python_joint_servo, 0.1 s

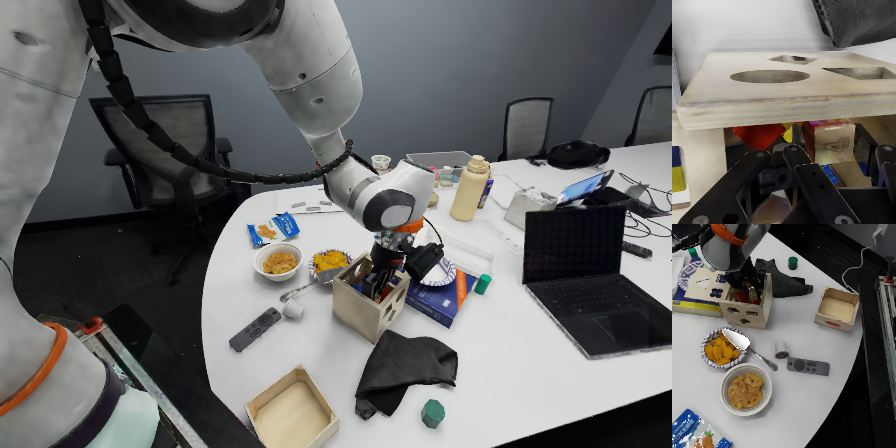R joints -10 36 -8 -116 8 139 -110, 501 -178 92, -21 5 -98, -97 9 22, 40. Camera 78 -348 644, 67 45 -59, 58 -82 2
arm.servo_j([-0.181, 0.632, -0.148, -2.026, 0.137, 2.432, -1.918])
arm.gripper.move(0.040)

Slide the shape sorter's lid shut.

arm.servo_j([-0.184, 0.616, -0.146, -2.039, 0.134, 2.433, -1.918])
